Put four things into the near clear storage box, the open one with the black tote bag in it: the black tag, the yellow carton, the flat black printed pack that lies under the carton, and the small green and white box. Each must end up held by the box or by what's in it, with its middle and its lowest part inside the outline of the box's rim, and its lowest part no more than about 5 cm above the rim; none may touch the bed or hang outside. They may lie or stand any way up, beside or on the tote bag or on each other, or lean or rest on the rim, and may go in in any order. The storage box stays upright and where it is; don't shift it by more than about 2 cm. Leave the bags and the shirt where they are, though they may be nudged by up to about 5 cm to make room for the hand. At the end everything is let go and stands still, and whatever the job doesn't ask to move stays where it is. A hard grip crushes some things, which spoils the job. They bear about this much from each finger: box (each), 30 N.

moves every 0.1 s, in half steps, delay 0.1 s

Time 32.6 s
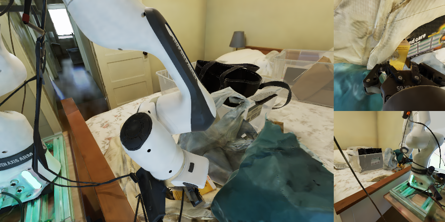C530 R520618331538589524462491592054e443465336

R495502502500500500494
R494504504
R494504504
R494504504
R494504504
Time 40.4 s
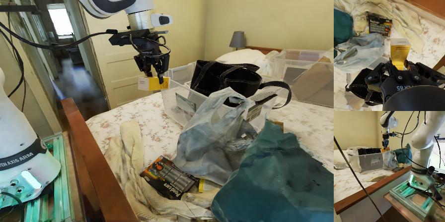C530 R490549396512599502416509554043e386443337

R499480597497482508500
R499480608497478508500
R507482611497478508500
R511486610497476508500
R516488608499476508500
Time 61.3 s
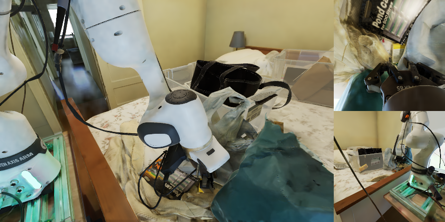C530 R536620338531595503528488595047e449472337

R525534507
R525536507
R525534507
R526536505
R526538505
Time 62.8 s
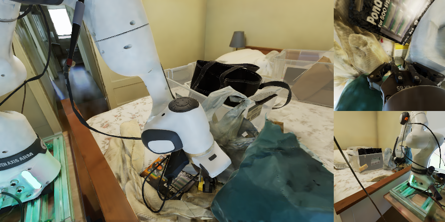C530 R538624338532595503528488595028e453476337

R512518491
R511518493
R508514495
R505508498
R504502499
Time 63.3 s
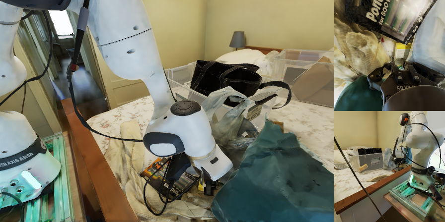C530 R539627337532595502528488595028e454478337

hold
hold
hold
hold
hold
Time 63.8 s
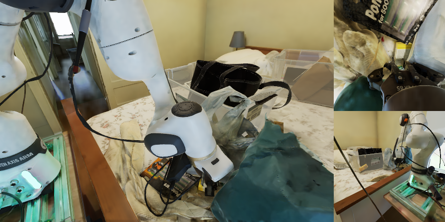C530 R539627337532595502528488595028e455479337

hold
hold
hold
hold
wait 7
R498498499500500500487
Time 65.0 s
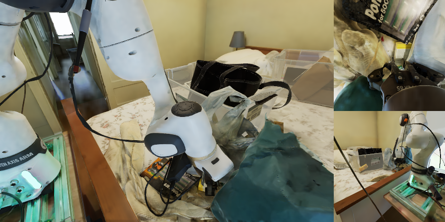C530 R540627337532595502528488595028e455479337

R498498499500500500487
R498498499500500500490
R496500499
R496500499
R496500499
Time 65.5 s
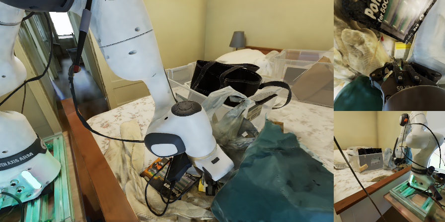C530 R540627337532595502527488595015e455479337

R496500499
R496500499
R496500499
R496500499
R496502499
R496502499
R496502499
R496502499
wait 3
R492476499
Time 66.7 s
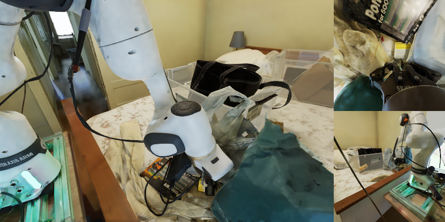C530 R540627337532595502527488595015e454478337

R488452498
R473424499499498502500
R459402502498496506500
R436394507498492512500
R417394511496488516500
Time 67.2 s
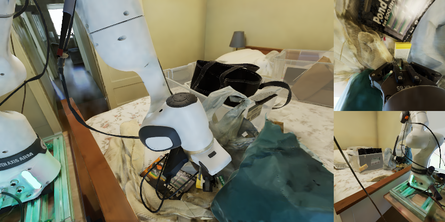C530 R536619336532595502527489596015e449472338

R405396515494486517500
R398400516493484519500
R396404516493484519500
R396404516493486519500
R428428512495490513500
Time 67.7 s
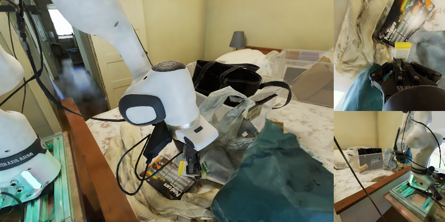C530 R520603337522598500519495598015e433457341

R457450508497496508500
R483472507
R497488503
R504494501
R508494503
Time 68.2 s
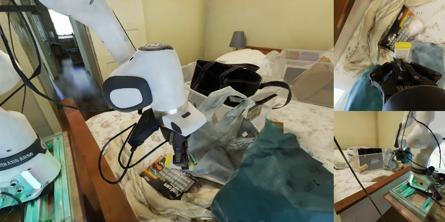C530 R512596338518598500516497599015e422450341

R509492503
R511492504
R512492502
R508494501
R504498499
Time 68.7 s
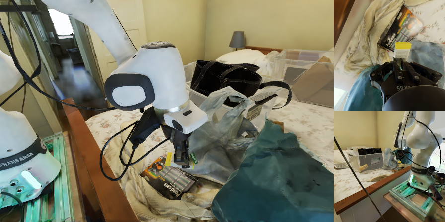C530 R513595339518598499516498599015e422450342

hold
hold
hold
R479466522497486501500
R459432543496472501500
R443402564495462502500
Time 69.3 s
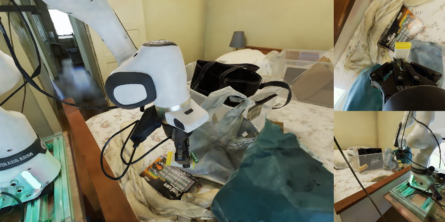C530 R513593340517599499512499599015e418449342

R429384574496456501500
R424384581496454501500
R424392581497454501500
R431406586497454501500
R439418586496454501500
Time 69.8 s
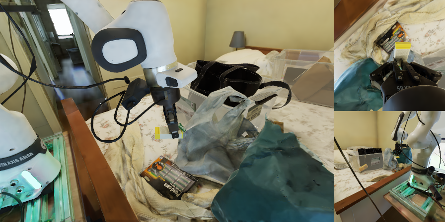C530 R504575353515599499490502599015e400444341

R449430588496456501500
R457440591496456501500
R465450590496458501500
R472456590497460501500
R483468566498470499500
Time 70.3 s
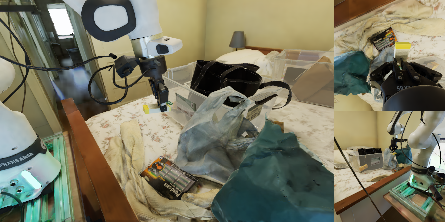C530 R495562370514599500466505594015e386443339

R488470568498470499500
R490470575499470502500
R495476562499474502500
R494474575499474502500
R492472582499470502500
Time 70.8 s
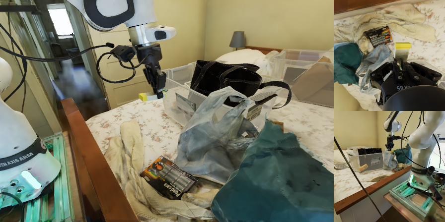C530 R492557381514599500452507587015e384443339

R494478568501476503500
R493476578501472504500
R493476585501470504500
R495482573501476504500
R497484584501474504500
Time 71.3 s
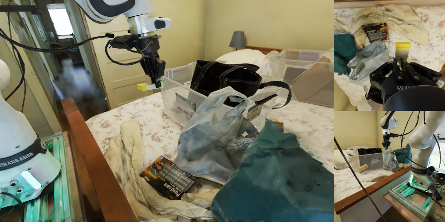C530 R490551392514599499440509579015e384443340

R501484592500470506500
R504492578502474507500
R507492587502472507500
R508492594502470507500
R510496578502474507500
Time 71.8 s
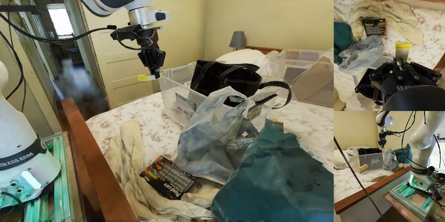C530 R489546405514599499429511569015e387443343

R512496590502472507500
R514496597502470507500
R520496609499466508500
R524498617499464508500
R530502622499462508500
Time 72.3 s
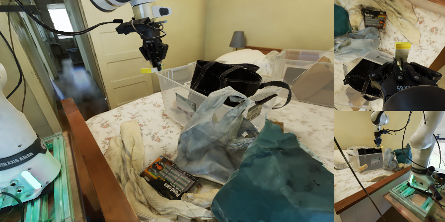C530 R491543417513599499420511558015e392443347

R537506620499462508500
R543510617499462508500
R548512615497462508500
R550514614497462508500
R552516615497462508500
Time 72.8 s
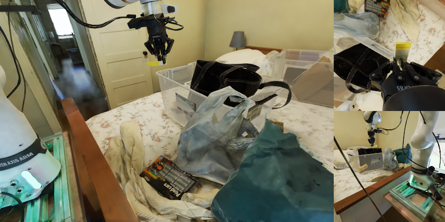C530 R496541435511599499409510541015e403446356

R552516615498464506500
R554518615498464506500
R551518616498462506500
R551518616497462508500
R551520618497462508500
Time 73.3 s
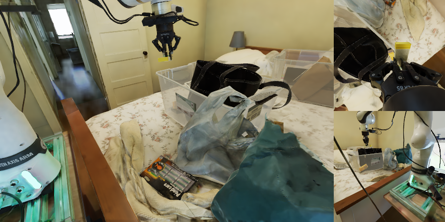C530 R504541452510599497403510521015e416454368

R553522619497462508500
R552536615499462508500
R549552611499462508500
R541578592499470508500
R534596576498476510500
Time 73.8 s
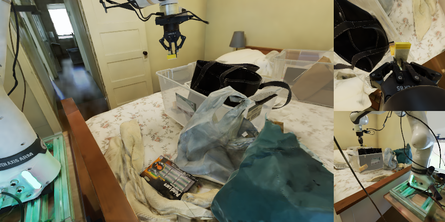C530 R510544466509599495400509504015e426464378

R524610558498482510500
R516614544498486510500
R511614534499486508500
R508612531499488508500
R507610532502488507500
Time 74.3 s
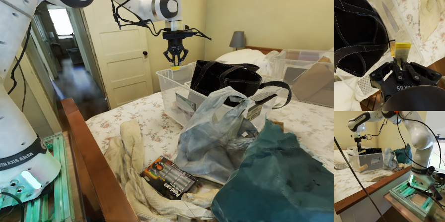C530 R513561471505599490400505497015e434475386

R507612532502488507500
R509614533502486505500
R509616533502486505500
R510618531505488504500
R508620531508490503500
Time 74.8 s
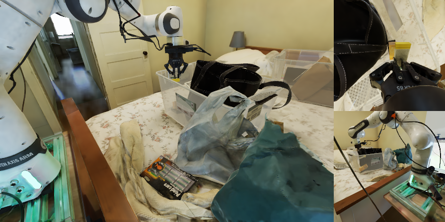C530 R512578472502599486400501493015e437484391

R509590529508492501500
R508584524508494501500
R508574524508494501500
R506572524508494501500
R507560522508494501500
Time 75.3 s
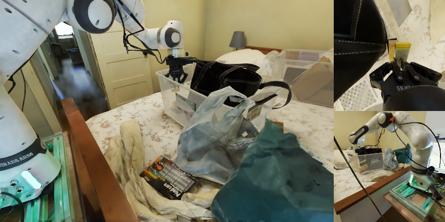C530 R512592473501599485400500492015e440490393

R507558522508494501500
R507554522508496501500
R505552521509496499500
R505550521509496499500
R503548520509496499500
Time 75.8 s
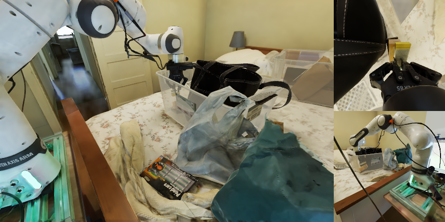C530 R513598473501599486400500491015e441493394

R504542518506496500500
R502540518506496500500
R504540518506496500500
R504542518508496501500
R504538518508496501521
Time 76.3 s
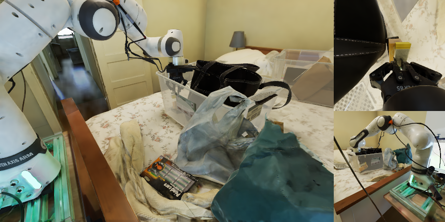C530 R512601473501599485400500491015e441495394

R506534519508496501521
R506530519508496501518
R506528519509496499509
R504528518508496501500
R505528517508496501500
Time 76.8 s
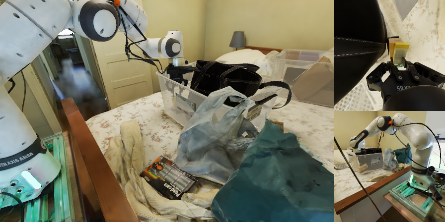C530 R513602474502599486400501491036e441496395

R502526513506498500500
R500518511
R500508506
hold
R499494502
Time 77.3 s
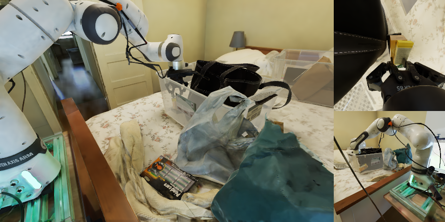C530 R513606476503599489401501490036e442498395

R497494501
R496496499
R497498497
R497498497
R497498497
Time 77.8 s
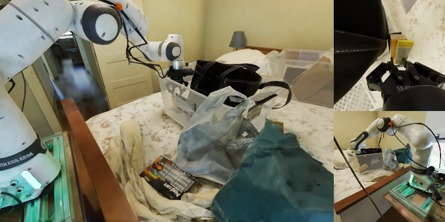C530 R513606476502599489401501490036e442498395

R497498497
R497498497
R497498497
R497498497
R497498497
R497498497
R497498497
R497498497
R497498497
R497498497
R497498497
R497498497
R497498497
R497498497
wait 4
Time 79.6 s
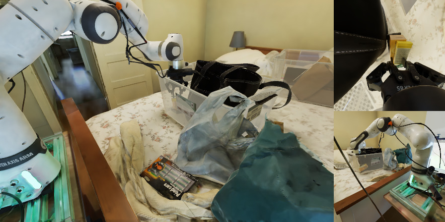C530 R513606476502599489401501490036e441496395

hold
R503454497
R505404493
R502360488508512501500
R498336482515524499500
R488338474515538501500
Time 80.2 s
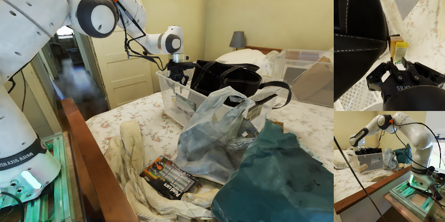C530 R514594476502600491400502492036e440491393

R479352469510548502500
R470364470506554500500
R468370478503558499500
R467386473500558500500
R470398466500560500500
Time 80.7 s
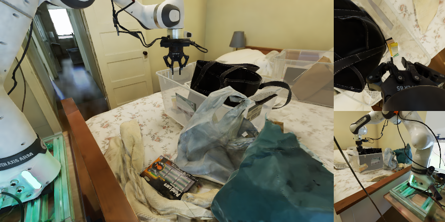C530 R511562471500600496403501525036e433473384

R471422451501560498508
R470442436501560498508
R467466420499556497506
R464482411501554498500
R463494408501550496500
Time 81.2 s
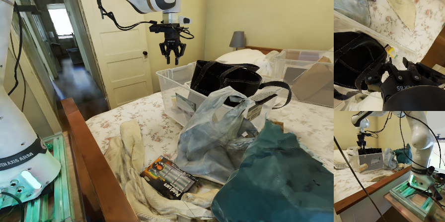C530 R505550459498600495417501556044e425462376

R465500409504548495500
R466502411504548495500
R465500413505548493500
R467500416505546493500
R469498416505546493500
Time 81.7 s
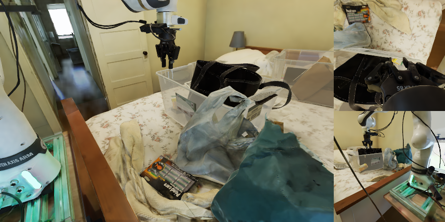C530 R499550443496600495435502576044e417453367

R470500417505546493500
R474500418505546491500
R478504420505548491500
R481506419505548491500
R486510421505548491500
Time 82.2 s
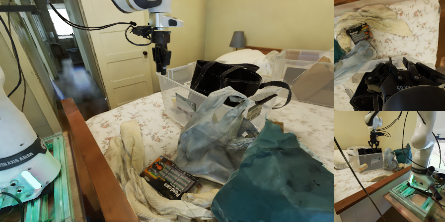C530 R492551425495600495458502591044e407447357

R491512420505548491500
R496516422503548491500
R500518423503548491500
R506522424503546491500
R510524425503546491500
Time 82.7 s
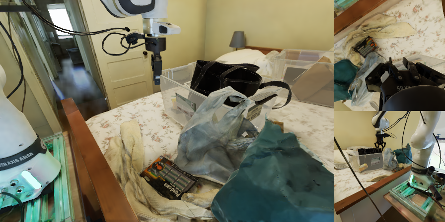C530 R488555407495600497487503599044e399444349

R516528425503546491500
R520530426503546491500
R526532429502546490500
R528532429502546490500
R531532431502544490500
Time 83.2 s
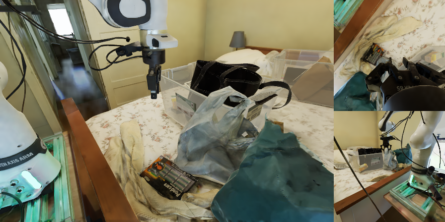C530 R488562391495600499515502599044e395443344

R532534429500544489500
R537534428499544491500
R539536427499544491500
R544538426499544491500
R550542427497546490500
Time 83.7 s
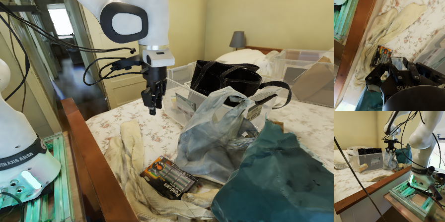C530 R489571374495600501545501589044e396443342

R556546429497546490500
R561550433496546492500
R568554435496534492500
R572558437496522494500
R577560441496512494500
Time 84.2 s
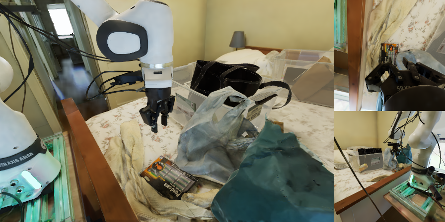C530 R493579361497600502564501576044e401444342

R584562443498506495500
R594562447
R600564447498498495500
R604566448498496495500
R605568451498496495500
